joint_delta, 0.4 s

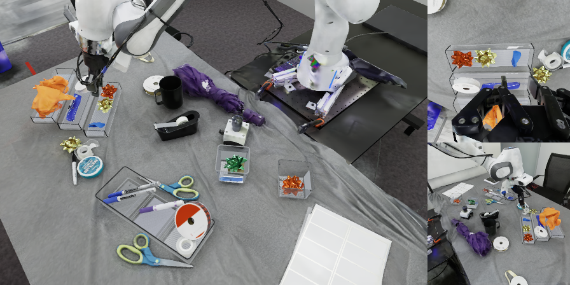R joints -22 42 -4 -86 -6 142 21, 696 -350 173, 17 -20 -96, 69 72 -2, 42. Camera 898 481 852, -40 -48 -78, -77 64 0

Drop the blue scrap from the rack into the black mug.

R472574527600517469446501
